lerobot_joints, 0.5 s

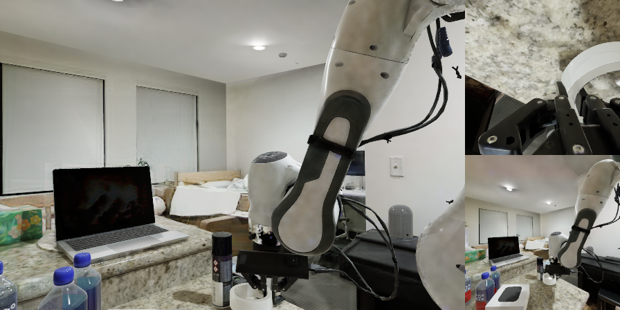R joints -34 -7 20 -158 -35 165 74, 432 -113 45, 21 -25 -95, 81 59 2, 14. Camera 23 399 365, 72 -70 1, -70 -72 -1
{"j1.pos": -34.4, "j2.pos": -6.6, "j3.pos": 19.9, "j4.pos": -158.1, "j5.pos": -35.4, "j6.pos": 165.2, "j7.pos": 74.0, "grip.pos": 16}

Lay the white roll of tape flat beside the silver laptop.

{"j1.pos": -19.5, "j2.pos": -30.8, "j3.pos": 9.8, "j4.pos": -156.2, "j5.pos": -13.5, "j6.pos": 140.6, "j7.pos": 52.7, "grip.pos": 0}
